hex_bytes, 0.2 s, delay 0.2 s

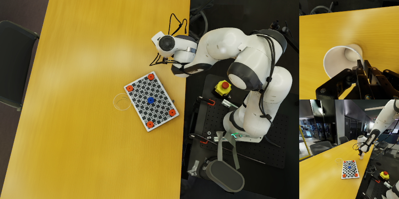R 98 1304 678, 7 94 34, -13 35 -93, 7. Camera 1404, 0 95 30, 100 0 0

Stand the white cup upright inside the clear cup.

7F97706FA8797F87FAEB0
